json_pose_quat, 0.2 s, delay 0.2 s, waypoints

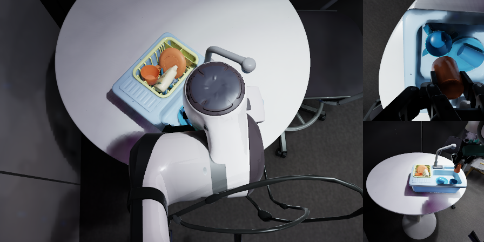R 569 -26 202, 14 -9 -99, 59 81 1, 35. Camera 392 44 821, 29 0 -96, 0 -100 0
{"arm": {"position": [0.569, -0.026, 0.202], "rotation": [0.082, 0.311, 0.947, -0.022], "gripper": 0.035}}

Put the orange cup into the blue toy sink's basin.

{"arm": {"position": [0.629, -0.066, 0.132], "rotation": [0.063, 0.314, 0.947, -0.020], "gripper": 0.000}}
